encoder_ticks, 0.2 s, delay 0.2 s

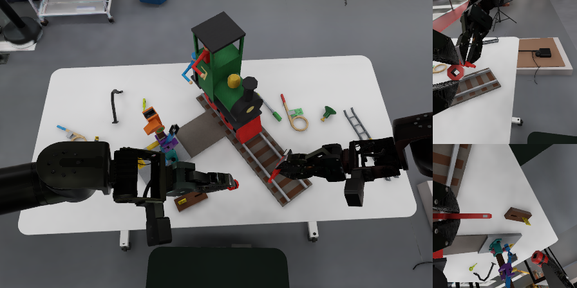R joints -90 -59 128 -75 10 -56 -4, 398 -178 115, 7 83 -55, 53 43 73, 8. L joints -85 59 -106 -126 -25 -13 -23, 332 -32 199, 10 -77 -63, -4 63 -77, 23. Camera 161 -12 856, 39 1 -92, 0 -100 -1
1026,1381,3508,1199,2165,1416,2001,8,1077,2716,847,612,1762,1905,1788,23

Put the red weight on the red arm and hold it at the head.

1069,1268,3518,985,2083,1588,1941,0,1076,2715,848,611,1764,1906,1788,0
